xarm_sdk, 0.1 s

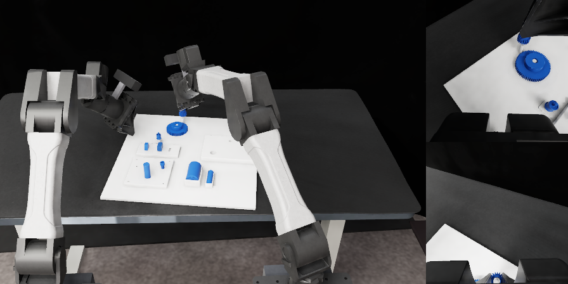R 606 -9 60, 73 30 -61, 37 -93 0, 13. L 547 144 19, 45 -57 -69, -79 -62 0, 0. Camera -542 -43 776, 81 -4 -59, -5 -100 0
right.set_servo_cartesian([606.3, -9.1, 60.0, -179.6, -52.3, 21.5])
right.set_gripper_position(144)
left.set_servo_cartesian([547.3, 144.5, 19.1, -179.8, -46.2, -51.9])
left.set_gripper_position(0)

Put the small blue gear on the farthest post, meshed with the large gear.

right.set_servo_cartesian([603.2, -5.2, 50.3, -179.6, -51.3, 22.0])
right.set_gripper_position(0)
left.set_servo_cartesian([546.7, 145.1, 13.0, -180.0, -45.1, -51.7])
